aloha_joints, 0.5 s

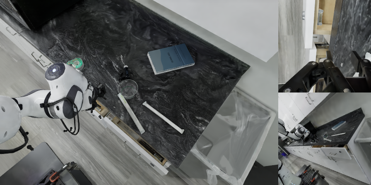R joints 22 9 -4 -137 -21 157 118, 529 160 47, 24 -8 -97, 96 15 23, 39. Camera 397 -214 843, 33 31 -89, 69 -73 0
[0.389, 0.163, -0.076, -2.387, -0.374, 2.734, 2.057, 0.45]

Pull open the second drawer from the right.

[0.575, 0.259, -0.024, -2.364, -0.416, 2.820, 2.432, 0.46]
